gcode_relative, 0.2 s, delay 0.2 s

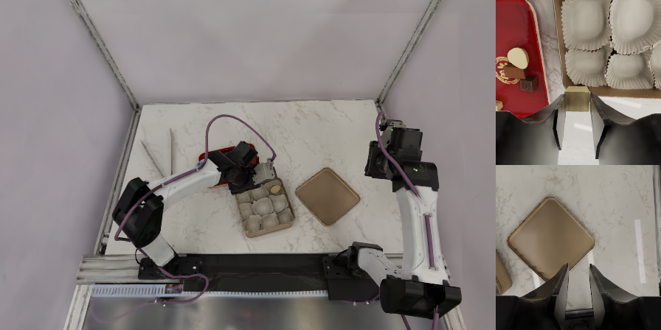R 247 -339 251, 66 -9 -75, -13 -99 0, 23. L 258 65 106, 21 -31 -92, -97 -21 -15, 26. Camera -164 13 974, 51 3 -86, 0 -100 -3

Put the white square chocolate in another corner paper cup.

T1 G91 G1 X0.0 Y0.0 Z0.0 A0.0 B0.0 C0.0 S23.0
T2 G91 G1 X0.1 Y0.4 Z-0.2 A-0.1 B0.1 C-0.1 S20.0
